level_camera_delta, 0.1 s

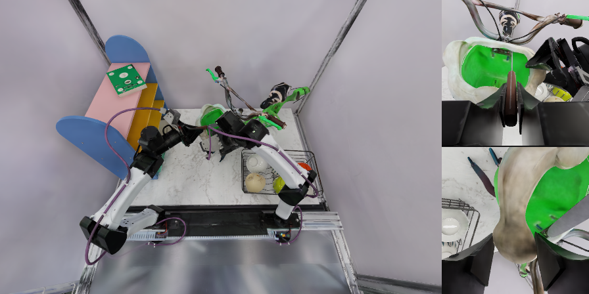R 33 635 440, -33 82 47, -38 -57 72, 56. L -93 572 437, 77 -4 64, 61 -22 -76, 13. Camera 960, 0 85 52, 100 0 0

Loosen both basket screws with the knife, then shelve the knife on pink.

R500500500500500500459 L500516499523506515487
